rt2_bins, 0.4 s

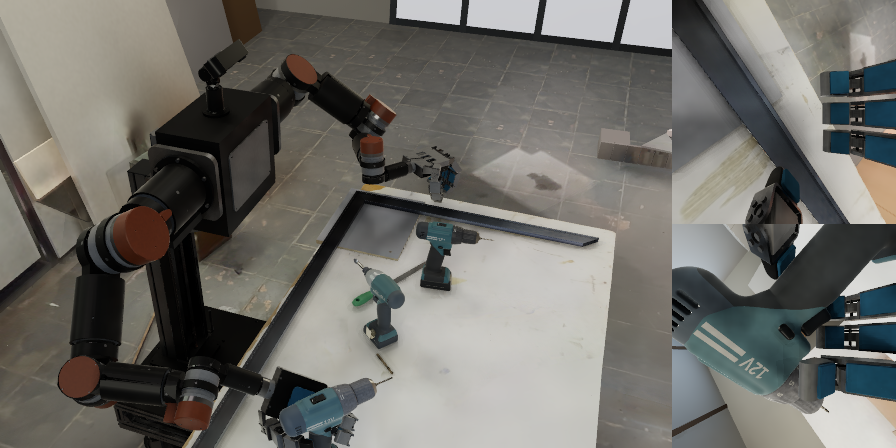R 537 -612 133, 69 -61 40, -68 -73 7, 20, tips -103 -56 142, -98 -110 135, -71 -124 130, -27 -105 91. L 528 466 82, 2 3 -100, 8 100 4, 41, tips -101 63 137, -101 119 137, -74 133 135, -43 141 126. Camera 871 -1475 1294, -28 78 -56, 94 34 0

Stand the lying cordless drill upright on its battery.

0 128 128 128 128 127 128 182 129 124 126 125 123 130 125 123 131 112 98 158 128 128 128 128 128 128 180 128 128 128 128 128 128 128 128 128 128 128 128
